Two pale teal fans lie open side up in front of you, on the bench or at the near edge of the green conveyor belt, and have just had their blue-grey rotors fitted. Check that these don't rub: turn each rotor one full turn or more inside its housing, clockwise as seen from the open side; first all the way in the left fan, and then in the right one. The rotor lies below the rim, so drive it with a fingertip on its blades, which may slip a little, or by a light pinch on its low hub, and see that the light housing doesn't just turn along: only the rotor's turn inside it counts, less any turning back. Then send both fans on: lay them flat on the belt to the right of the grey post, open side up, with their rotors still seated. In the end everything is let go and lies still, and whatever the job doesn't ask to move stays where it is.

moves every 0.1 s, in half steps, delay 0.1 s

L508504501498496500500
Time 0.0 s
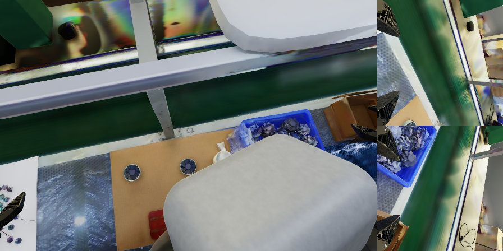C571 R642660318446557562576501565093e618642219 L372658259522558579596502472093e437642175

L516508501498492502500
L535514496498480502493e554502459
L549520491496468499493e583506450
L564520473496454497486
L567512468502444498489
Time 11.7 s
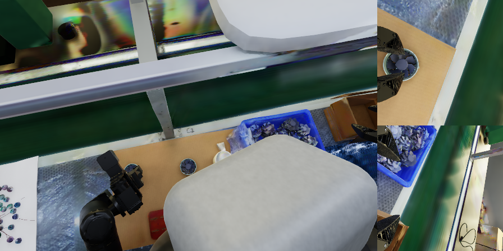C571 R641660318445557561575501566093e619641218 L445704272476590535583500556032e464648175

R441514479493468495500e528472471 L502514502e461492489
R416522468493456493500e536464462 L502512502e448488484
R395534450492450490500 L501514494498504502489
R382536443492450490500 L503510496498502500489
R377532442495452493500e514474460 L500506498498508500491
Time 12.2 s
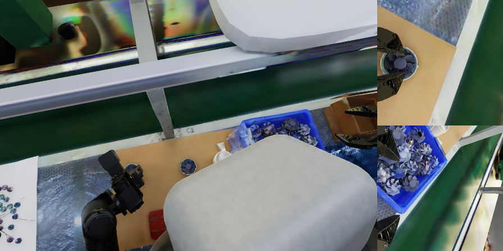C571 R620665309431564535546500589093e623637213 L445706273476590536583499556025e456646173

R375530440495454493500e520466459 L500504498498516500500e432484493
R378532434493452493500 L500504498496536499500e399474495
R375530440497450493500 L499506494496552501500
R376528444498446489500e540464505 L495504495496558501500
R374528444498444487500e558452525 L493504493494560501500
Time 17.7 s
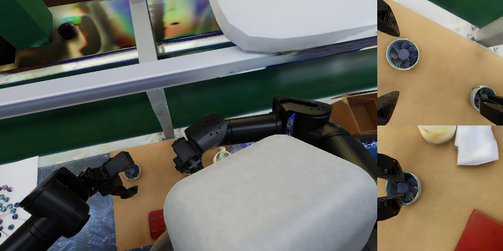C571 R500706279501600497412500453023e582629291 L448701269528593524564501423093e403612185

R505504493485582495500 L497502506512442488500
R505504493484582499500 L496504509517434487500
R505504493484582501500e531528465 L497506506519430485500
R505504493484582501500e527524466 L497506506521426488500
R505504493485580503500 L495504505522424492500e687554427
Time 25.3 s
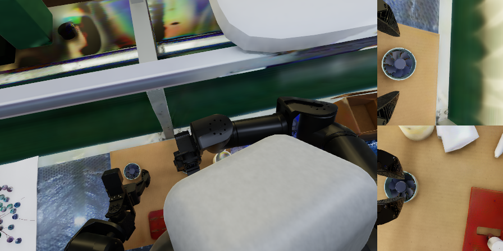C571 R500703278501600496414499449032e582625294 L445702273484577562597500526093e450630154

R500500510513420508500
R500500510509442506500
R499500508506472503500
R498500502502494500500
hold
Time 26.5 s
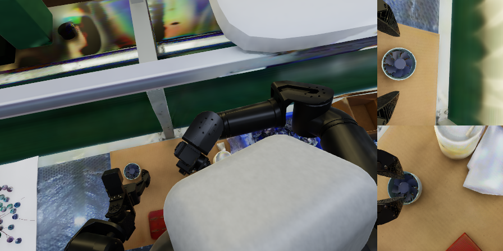C571 R501705280496600503444500417032e577618299 L445702273484577562597500526093e450630154

R500508498498500500489
R500504498498510498491
R500504498498522498500
R503504496495546495500
R505504497491568492500
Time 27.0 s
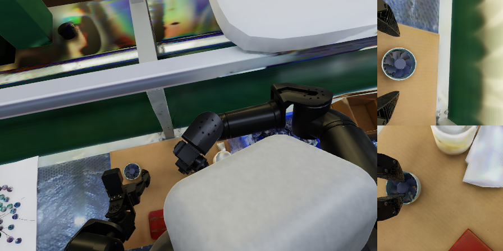C571 R500706280499600501430500429023e579621297 L445702273484577562597500526093e450630154

R505504495487576492500e531550463
R505504495487578493500e532550461
R503504493484580497500
R504504491484580499500
R504504491484580499500
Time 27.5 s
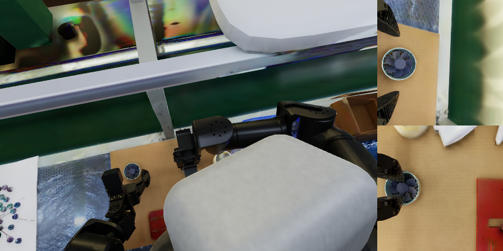C571 R501706280500599490400499494023e585631288 L445702273484577562597500526093e450630154

R504504491486580501500
R504504491485580505500
R504504489485580505500e527532454
R504504491486578508500e523530453
R504504491488578510500
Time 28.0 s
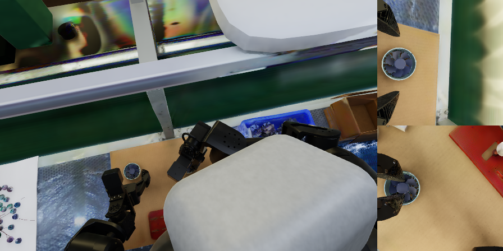C571 R501706280485597483423499564023e591640276 L445702273484577562597500526093e450630154

R504504491490576510500
R502504490490574510500
R502504488492554509500
R502504488495534505500
R502500490498514502510
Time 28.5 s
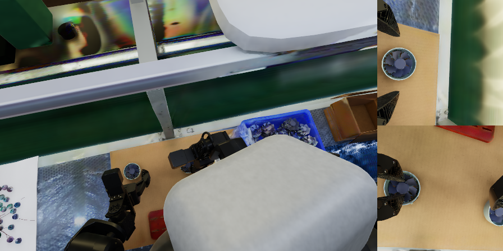C571 R501706280469595491468499595023e593647264 L445702273484577562597500526093e450630154

R502496490498502500510
R501488494498500500508e498504491
R500478500e497502495
R498486500
R498496502
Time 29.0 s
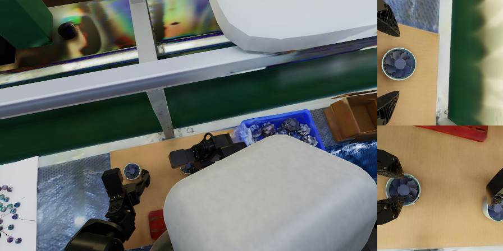C571 R501703278469595490470500595032e593648262 L445702273484577562597500526093e450630154

R500498502
hold
R502488502499498504540
R503478505498494510540
R501488504494494521540
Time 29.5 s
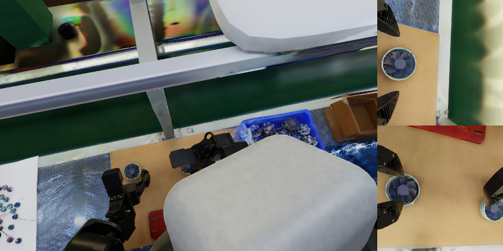C571 R501701279466593489467499594059e595648260 L445702273484577562597500526093e450630154

R497502504489496528534
R504508503487498526522
R503506507490500522512
R501520504494502511500 L499512506
R500532502 L498524512e488510512
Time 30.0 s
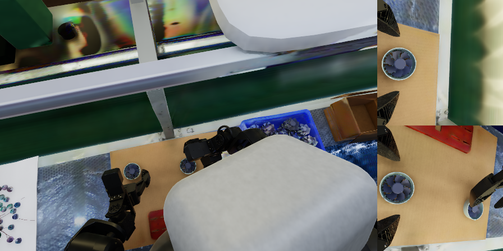C571 R500702279448583480463499593093e604649251 L445703273483577562597500526093e449631154

R495536495 L499530514e489512514
R493536495 L498532512
R495528493500500500491 L500526508500500500491
R497520493500500500491 L500518508500500500491
R499510494498500500469 L501508506500500500469
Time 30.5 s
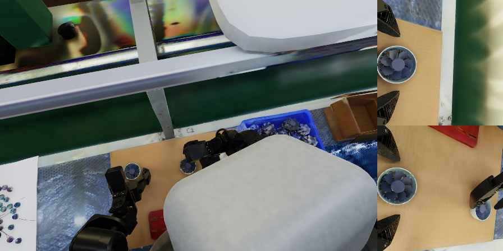C571 R498710279448583481464499593087e603649249 L444710275483577562597500526087e448633157

R499506496498500500472 L499502504502500500472
R499502496500500500480 L500500502502500500480
R500502498500500500492 L502502498500500498492
R500494498500500500495 L502494498
R500486498500500500495 L502486498
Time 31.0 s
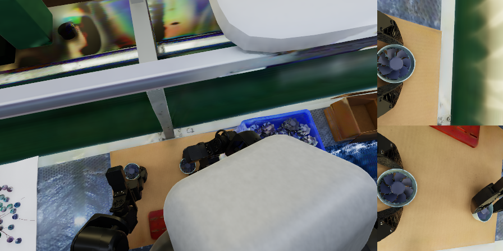C571 R498710278448583480464500593065e603650249 L444710276484576562597500526064e448633157

R500468500500500500495 L500468500
R500456500500500500505 L497454504500500502506
R497456504 L495454503
R500464502 L495460507
R500482502 L495478503
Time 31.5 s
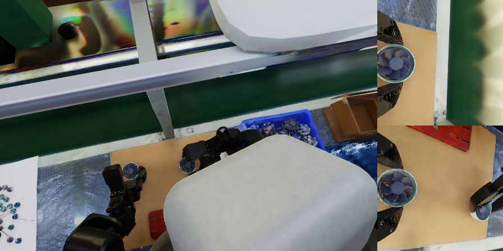C571 R498701278448583480464500593065e603649251 L445701276484577562597500525064e448633157

R500494502 L497490504
hold
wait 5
R501492504500506500500 L506490501502502500500
R504482509500512500500 L516480503500506500500
R515474537500528500500 L550470507500520500500
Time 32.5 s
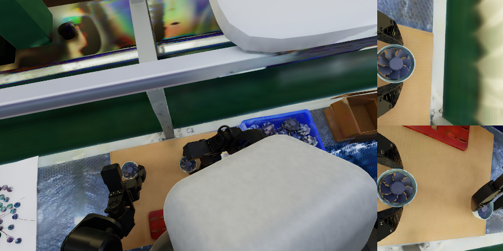C571 R499699279448583482468500595065e603649250 L446699276485577562597500524064e447634158

R524470566500542502500 L576460518502530500500
R539476595502550502500 L609460527500538498500
R551482609500552502500 L624462536500542498500
R559488619500550500500 L628464546502540498500
R559492619500548500500 L627468550504536501500
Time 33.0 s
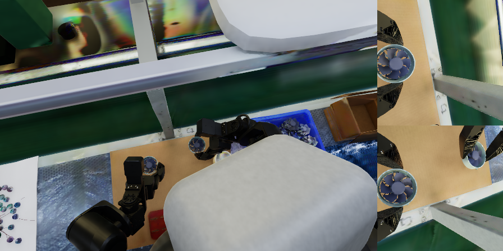C571 R510694303445583505510500600065e601650248 L471690282504577563600500493064e445641170

R561496617500544500500 L627470561504532499500
R563496620502542500500 L626476565502528498500
R567500620502542500500e469506513 L618480575502520498500e563552630
R568502617500540502500e466504518 L615486581501514496500e562536626
R570506613500536502500 L599498590500506498500
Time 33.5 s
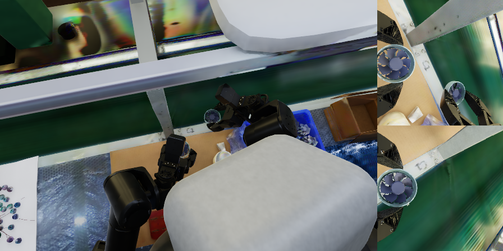C571 R526694332451583525545500589065e596651251 L501685298517577562596500473064e456654198

R572508615500536500500 L594502595500498500500
R572514613500534500500 L580512603500484500500
R573518611500532502500 L570520613500474498500e539490597
R574532604500530502500 L545534606498466498500e500484598
R571544597500530500500 L520546601498462502500
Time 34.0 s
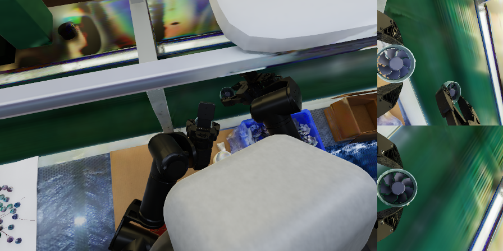C571 R544699360460583539569499573065e589650259 L518688326507576565600498492064e469654223

R553552567498522502500 L502554588499458504500
R535556543498514502500e496492520 L497556579499458504500
R519546520500510502500e507496507 L490558561497466504500e488464585
R511532506 L484556552499470504500
R504520501 L481552537501478504500
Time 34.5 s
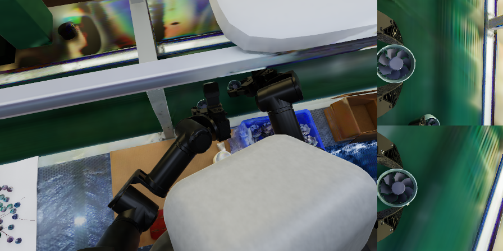C571 R552709371464583544577499564065e587648264 L516702345484577562596498528064e468647243

R503516496 L485548524499486506500
R500508498 L493538513499492504500e496474542
R500506498e517496505 L494528511501496504500
R500504498e521494506 L497520504
R504502499 L496512501
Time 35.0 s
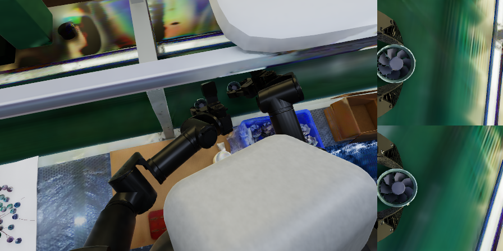C571 R553712371464583543577500563065e588648264 L514710349477577560593500536064e467642253

L500504500
hold
hold
hold
hold
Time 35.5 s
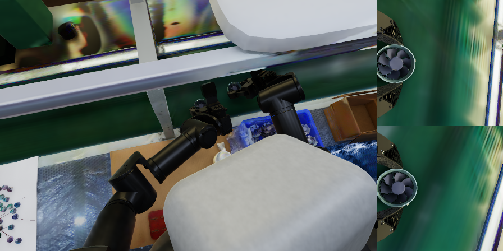C571 R552712371464583543577500564065e589648264 L514711349477577560593500536064e467642253

hold
R500498500500500498528 L500500500500500500530
R500498500500500498528 L500500500500500500530
R500486498500500500523 L501488496500500500524
R505476495498500500510 L503478493500500500510
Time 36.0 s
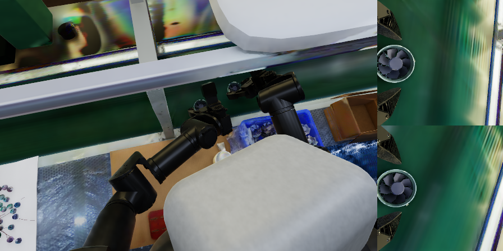C571 R553711370465583543577500563091e590648265 L514710348477577560593500536091e467641253

R508454489e528492503 L507456487
R510436488e534492502 L507438483e474492509
R512426490 L510428481e473492511
R508426487 L507426483
R506442491 L507446485
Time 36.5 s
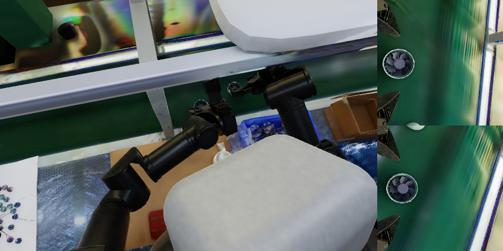C571 R555696367465584542577501563093e596646266 L516696344477577560593500536093e463641254

R505460495 L503462493
R501482496 L501482496
R500494500 L500492500
hold
hold
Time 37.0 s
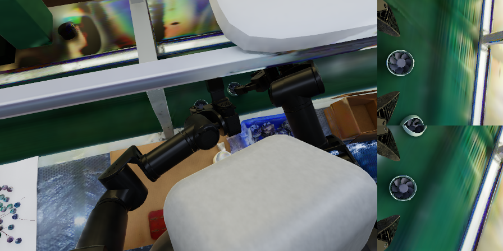C571 R556691367465583543577500564093e598645267 L517691343477577560593500536093e462640255

hold
hold
hold
hold
hold
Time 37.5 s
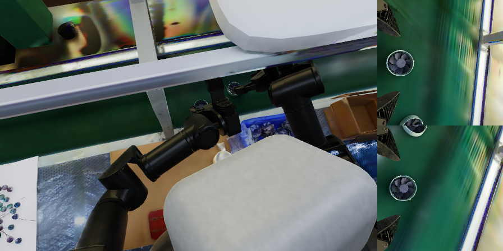C571 R556691366465583543577500564093e598645267 L517691343477577560593500536093e461640255

hold
hold
hold
hold
hold
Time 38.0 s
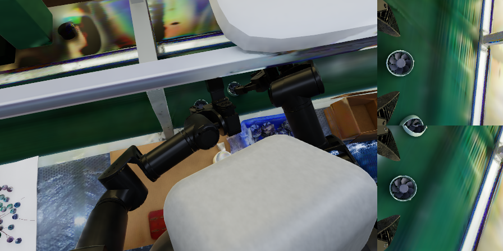C571 R556691366465583543577500564093e598645267 L517691343477577560593500536093e461640255

done
